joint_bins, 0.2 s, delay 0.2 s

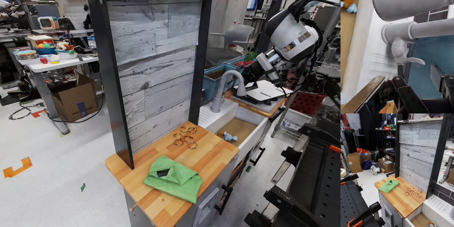R joints -46 70 16 -69 44 141 -8, 692 -349 118, 54 39 -74, 72 23 65, 45. Camera 366 390 449, 59 -58 -56, -68 -73 4

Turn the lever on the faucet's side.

128 128 128 128 128 128 128 128
